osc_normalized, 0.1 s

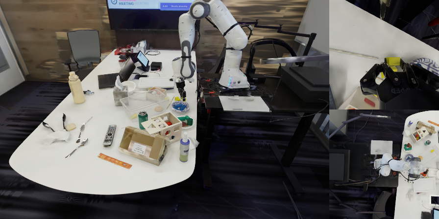R 338 -27 28, -20 3 -98, -31 95 9, 47. Camera 416 1377 838, 5 -83 -55, -100 -5 0

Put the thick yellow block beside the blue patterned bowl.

[0.000, 0.000, 0.000, 0.000, 0.000, 0.000, 0.82]
